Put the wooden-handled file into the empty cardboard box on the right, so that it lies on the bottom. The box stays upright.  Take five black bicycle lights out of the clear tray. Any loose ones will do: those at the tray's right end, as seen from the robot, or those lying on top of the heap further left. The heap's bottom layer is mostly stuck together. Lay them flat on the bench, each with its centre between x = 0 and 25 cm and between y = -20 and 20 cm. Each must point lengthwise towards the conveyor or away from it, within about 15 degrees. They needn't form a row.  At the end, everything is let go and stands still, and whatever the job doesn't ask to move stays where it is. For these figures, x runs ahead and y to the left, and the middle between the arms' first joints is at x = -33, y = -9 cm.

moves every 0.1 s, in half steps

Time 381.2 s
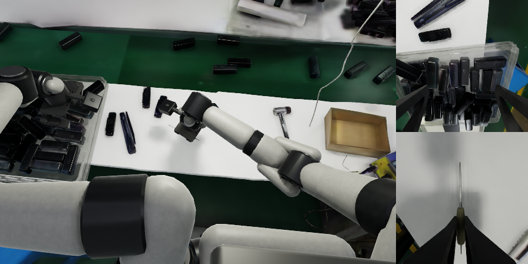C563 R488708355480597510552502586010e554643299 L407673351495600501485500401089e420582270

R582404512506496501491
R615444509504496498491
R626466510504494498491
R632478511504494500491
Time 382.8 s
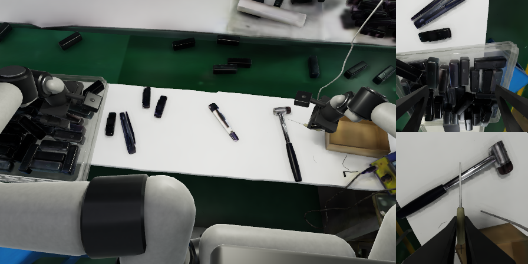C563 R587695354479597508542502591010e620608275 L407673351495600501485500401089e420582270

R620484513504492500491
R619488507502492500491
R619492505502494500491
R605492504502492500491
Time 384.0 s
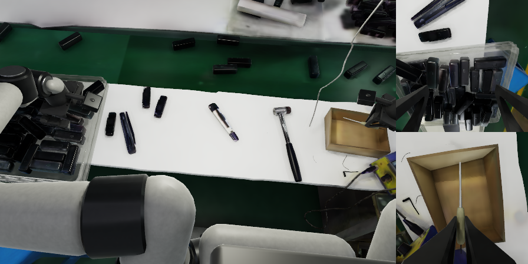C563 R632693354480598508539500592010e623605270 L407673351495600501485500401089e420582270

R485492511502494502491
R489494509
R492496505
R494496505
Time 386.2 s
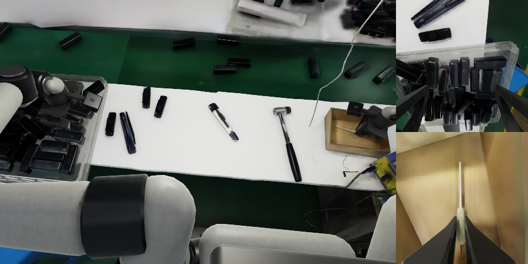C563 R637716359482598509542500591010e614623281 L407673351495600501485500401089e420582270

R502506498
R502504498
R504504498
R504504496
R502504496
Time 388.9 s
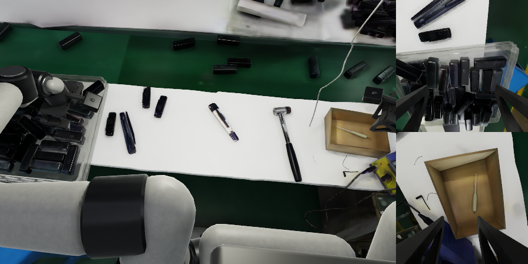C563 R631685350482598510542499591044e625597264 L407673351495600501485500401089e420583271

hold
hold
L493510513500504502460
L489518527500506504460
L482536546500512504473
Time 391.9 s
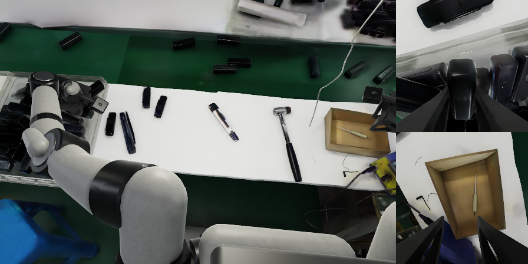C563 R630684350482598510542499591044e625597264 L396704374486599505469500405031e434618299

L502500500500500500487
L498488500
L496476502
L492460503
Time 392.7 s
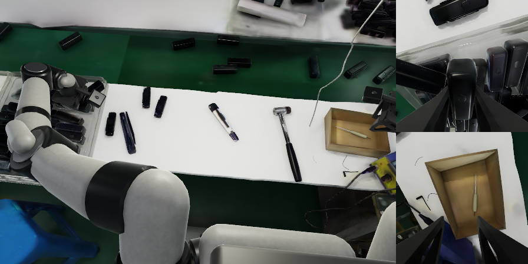C563 R630684350482598510542499591044e625597264 L397695375487599505468501405031e431611296

L494490499
L496496498
L496496498
L496496498
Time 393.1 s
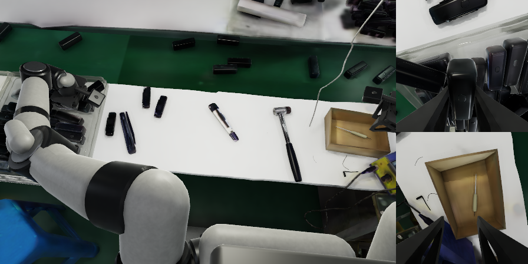C563 R630684350482598510542499591044e625597264 L397695374487599505468501405031e431611296

L496496498
L498496500
L498496500
hold
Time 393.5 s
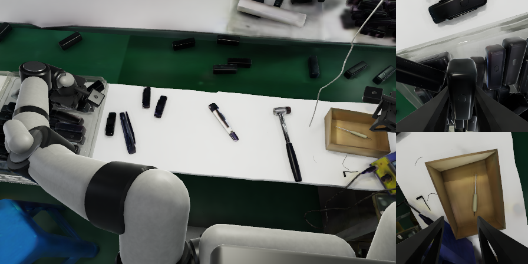C563 R630684350482598510542499591044e625597264 L397694374487599505469500405031e430610295

hold
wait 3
L516492500500504500490
L530486501500508500490
L559488506502526498490
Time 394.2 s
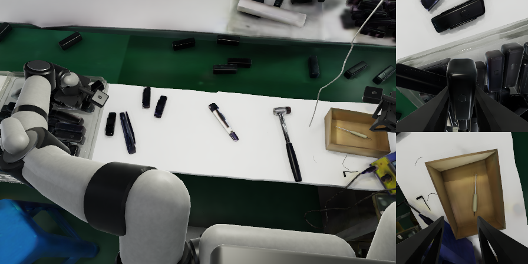C563 R630684350482598510542499591044e625597264 L400693374487599504466500406031e429608294

L575496505502538500490
L607508504502550500490
L627512506502556498490
L635510507502558498490
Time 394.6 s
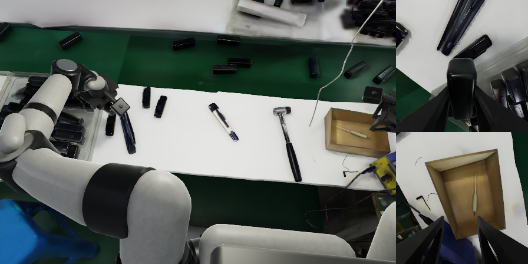C563 R630684350482598510542499591044e625597264 L423695374489599509435499424031e428606292

L633510507502558500490
L639512507502560498490
L649516508502560496490
L649516508500560496490
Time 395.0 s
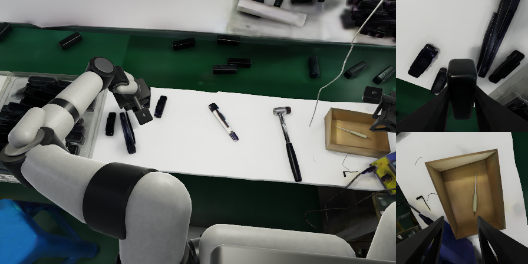C563 R630684350482598510543499591044e625597264 L448697374492599512410499456031e431608295

L649514508500560496490
L651514508500560496490
L653516505500560496490
L627540502500548496490
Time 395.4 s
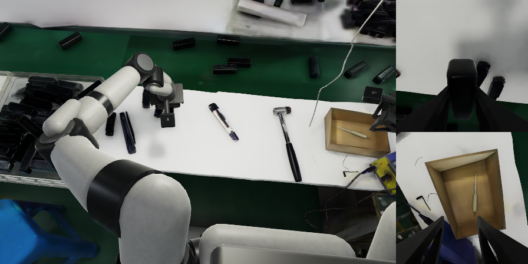C563 R630684350482598510543499591044e625597264 L476700376498599515400499495031e440614302

L597562501500538496490
L552574495498520496490
L525574492496506496490
L512550499
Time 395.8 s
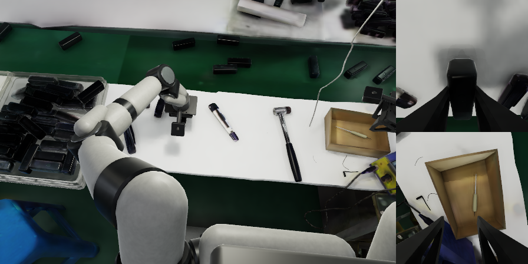C563 R630684350482598510543499591044e625597264 L483714375500599513400498508031e448623306

L512530501
L514512503
L512506501
L508506499
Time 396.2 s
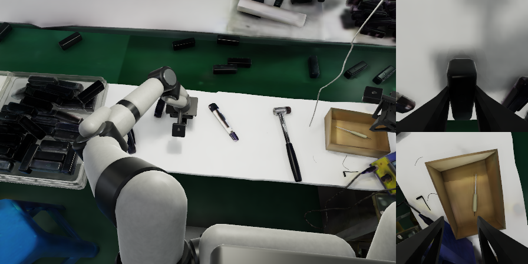C563 R630684350482598510543499591044e625597264 L484716375500599514400499509031e450624306

L508506499
L508506499
L508506499
L506506497
L504504496
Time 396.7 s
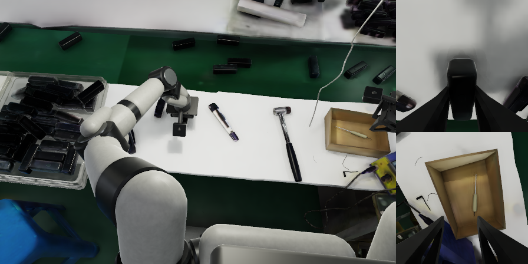C563 R630684350482598510543499591044e625597264 L485716376501599514400500508031e450624307

L502504496
L502504496
L502504496
hold
L502502498500500500518
L502500500500500500518
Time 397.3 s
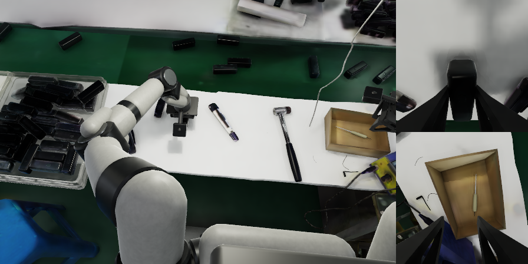C563 R630684350482598510543499591044e625597264 L485716376502599514400500508040e450625306

L500498502500500500514
L499494506
L498494504
L498496504
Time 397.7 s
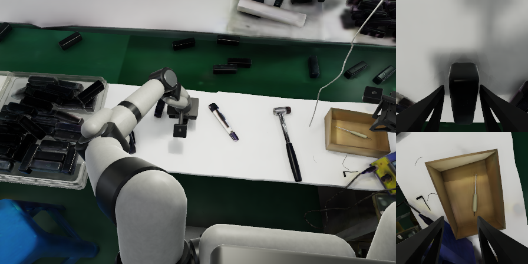C563 R630684350482598510543499591044e625597264 L485717375502599513400501508047e450625306

L496496504
hold
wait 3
L496484500
L494468501
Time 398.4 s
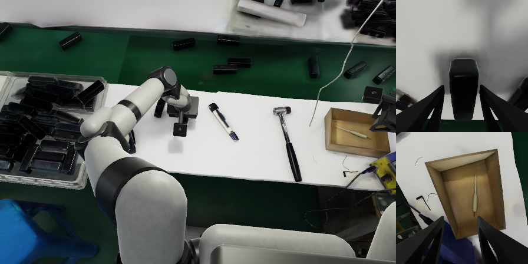C563 R630684350482598510543499591044e625597264 L486715376503599514400501508047e449624306

L486442499
L474428497
L433430492504488504500
L399438490508478503500
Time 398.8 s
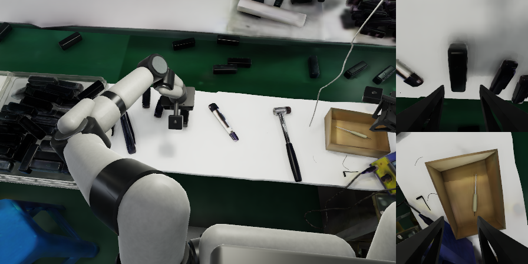C563 R630684350482598510543499591044e625597264 L480701376504599516400503504047e442615303

L364464483509470505500
L353484476509468507500
L359492471509470505500
L368494468508472501500
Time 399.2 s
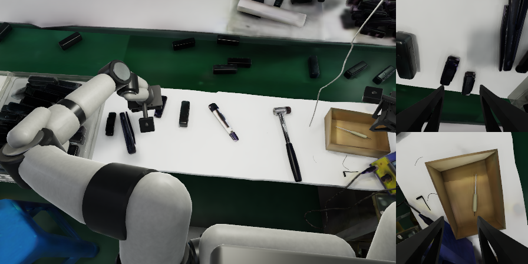C563 R630684350482598510543499591044e625597264 L456696373497597523401500486047e430607293

L367492473508470501500
L365492471508468503500
L369492470508470503500
L371494470506470503500
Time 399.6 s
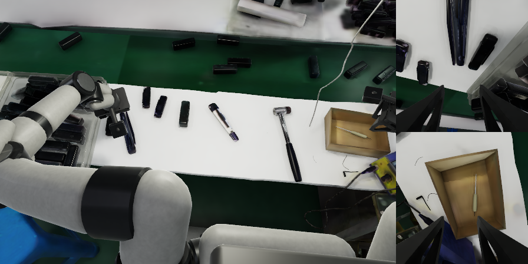C563 R630684350482598510543499591044e625597264 L427694369490595529407501464047e423600284

L369494472506470503500
L363492473507468505500
L363490471507468505500
L367486475509468505500
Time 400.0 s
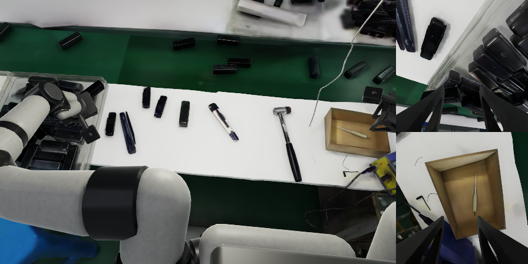C563 R630684350482598510543499591044e625597264 L401693363480594530416500445047e421597280

L367486477511468507500
L367488477509470507500
L369490476507470507500
L373490476507470507500
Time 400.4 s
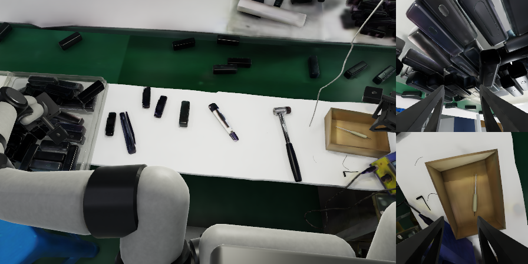C563 R630684350482598510543499591044e625597264 L372688359468590530431500428047e420599279

L404510479504476504500
L424526483502480502500
L463542490500490500500
L496552496
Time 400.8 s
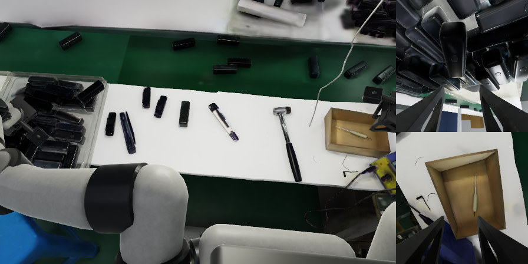C563 R630684350482598510543499591044e625597264 L357691356461587528440499420047e421606283

L512540501
L510520501
hold
hold
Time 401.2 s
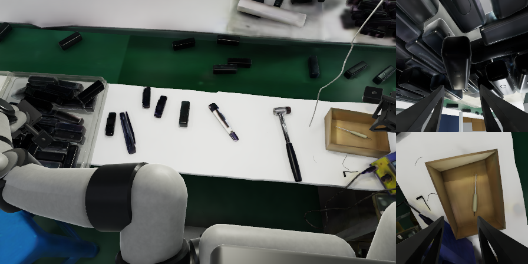C563 R630684350482598510543499591044e625597264 L358695356462588528440500420047e422609285

hold
hold
L505510506
L509522509
L511536505
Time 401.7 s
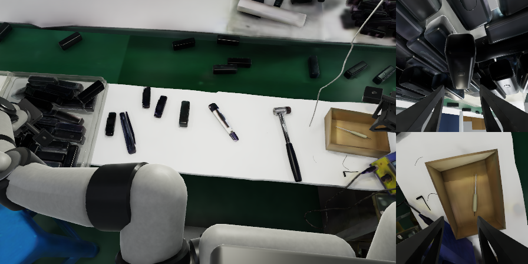C563 R630684350482598510543499591044e625597264 L358696358462588529440500420047e423611286

L508544499
L504540496
L506538495
L508526497
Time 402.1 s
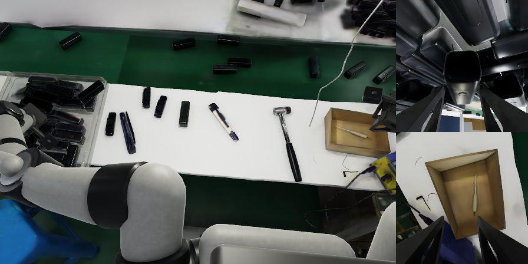C563 R630684350482598510543499591044e625597264 L359703358462588529440500420047e425617288

L508514497
L502504500500500498470
L498500500500500500470
L500502500500500500483
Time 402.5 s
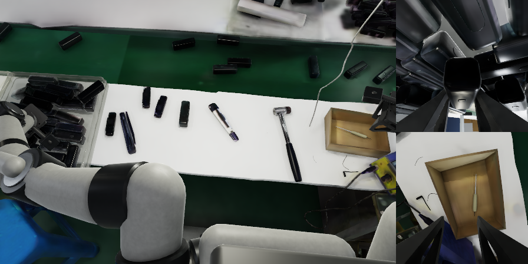C563 R630684350482598510543499591044e625597264 L359703358463588529440500420031e425618288

L502502500500500500487
L500500500500500500487
L498500498500500500487
L496488500
L498478500
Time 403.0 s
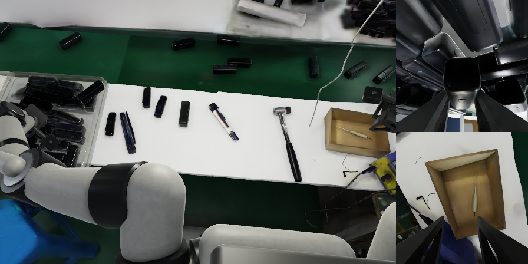C563 R630684350482598510543499591044e625597264 L359703358463588529440501420031e425617288

L496458500
L492442505
L484438506
L484446504
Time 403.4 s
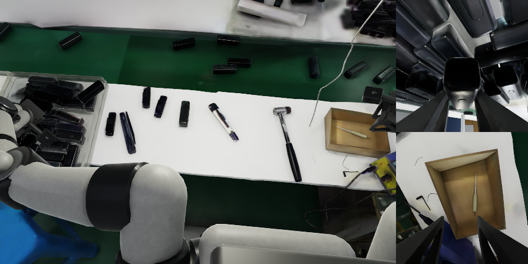C563 R630684350482598510543499591044e625597264 L360696358464589529439501421031e423611286

L490468501
L492484503
L494492501
L496494500
L494494501
L494494501
L496494500
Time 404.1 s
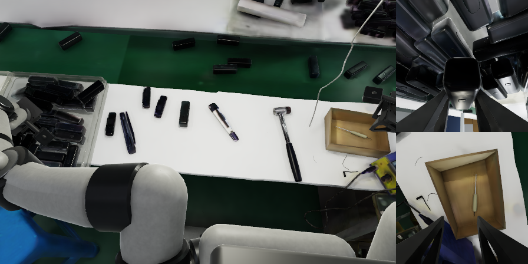C563 R630684350482598510543499591044e625597264 L360694358464589529439501421031e423609285

L496496500
L496494502
hold
hold
L522500498500504500490
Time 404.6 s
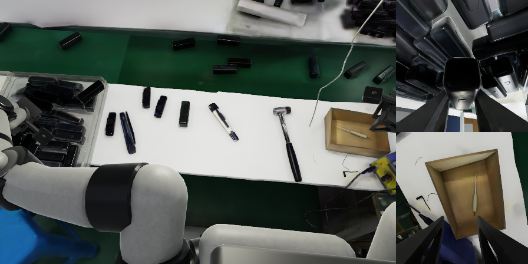C563 R630684350482598510543499591044e625597264 L359693358463589529439501420031e422608285

L544502496500508500490
L582504492500516500490
L600500490500520502490
L619500489500522500490
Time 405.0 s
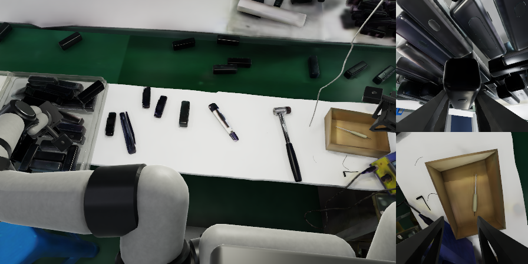C563 R630684350482598510543499591044e625597264 L375695357466589532431500427031e420599278

L622498490502522500490
L628502490502524500490
L630504490500524500490
L630506490500524500490
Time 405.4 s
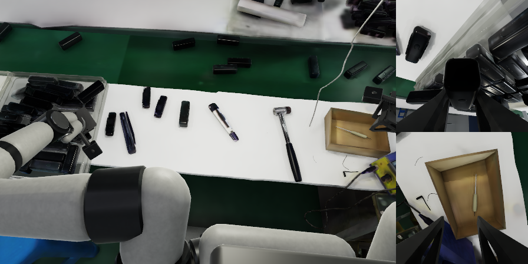C563 R630684350482598510543499591044e625597264 L405697354473588538419501441031e419592272

L630504492500526500490
L632506489500526500490
L634508489500524500490
L638510491500526500490
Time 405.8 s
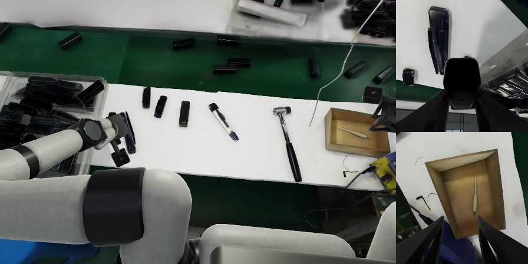C563 R630684350482598510543499591044e625597264 L427697352478588542411500454031e419590271

L644512492500528498490
L650512492500528496490
L648512492500526498490
L648510492502526498490
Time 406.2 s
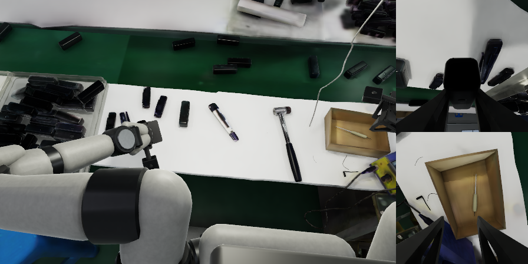C563 R630684350482598510543499591044e625597264 L457700349486588545404499472031e421596276

L652510489502528496490
L650510488500528498490
L649512486498528498490
L655514483498530496490
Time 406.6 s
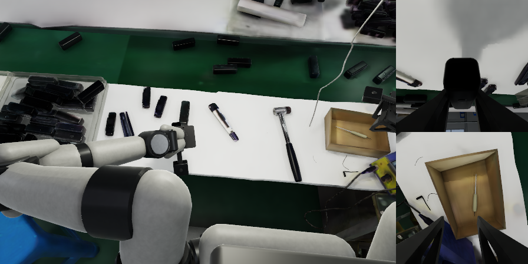C563 R630684350482598510543499591044e625597264 L484701348494588547401499489031e425606284

L657512481498530496490
L641530482498528498490
L625548484500526498490
L573564485498514500490
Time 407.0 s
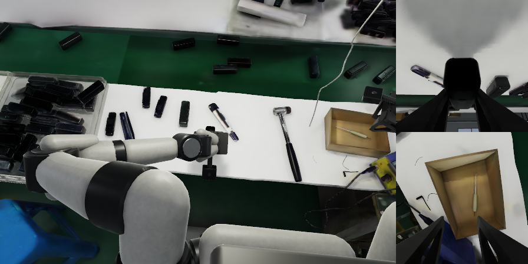C563 R630684350482598510543499591044e625597264 L509707346503588548400500506031e433618293

L541564486496506498490
L517550492
L510536495
L516516496
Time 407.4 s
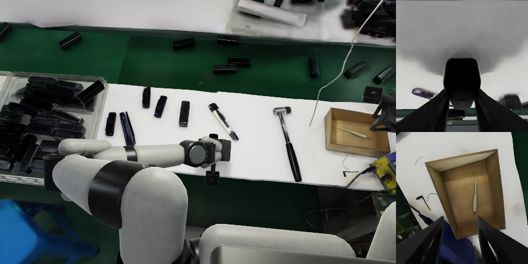C563 R630684350482598510543499591044e625597264 L510716345502589546400499506031e437624294

L516506496
L512502497
L512500499
L512502497
L512502497
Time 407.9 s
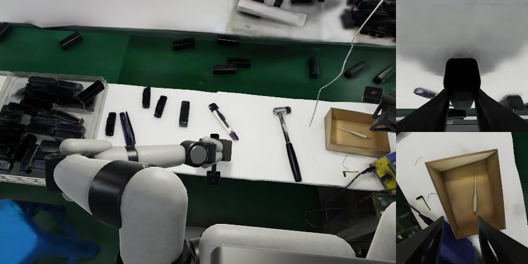C563 R630684350482598510543499591044e625597264 L511716345503588547400499507031e437625294

L508502497
L504502498
hold
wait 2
L500500500500500500518
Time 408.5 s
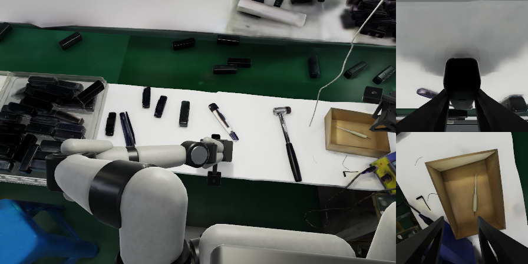C563 R630684350482598510543499591044e625597264 L512716345504588547400500507033e437625294

L500500500500500500518
L500500500500500500514
hold
hold
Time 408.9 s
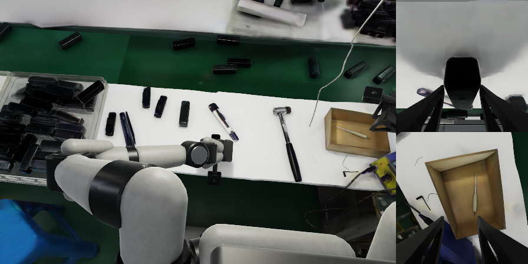C563 R630684350482598510543499591044e625597264 L512716345504588547400500508047e437624294

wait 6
L496484500
L494468501
L486440501
L474424504
L434430504498484504500
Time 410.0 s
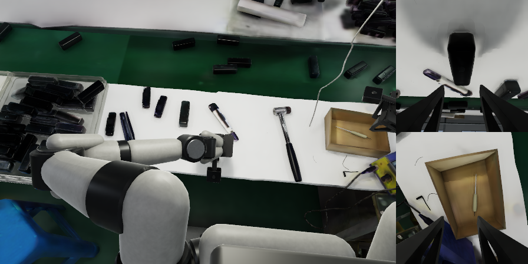C563 R630684350482598510543499591044e625597264 L512706345506588547400502508047e434618294

L400444502494470505500
L368470505492460505492
L356488506490456503492
L354494504492456501495
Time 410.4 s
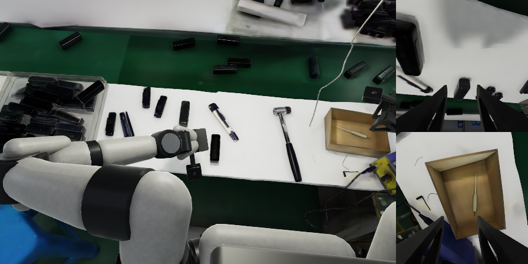C563 R630684350482598510543499591044e625597264 L486701344492592539402500481039e426605285

L360492505494456499500
L362492503492456499500
L362492505492456499500
L356492506494456499500
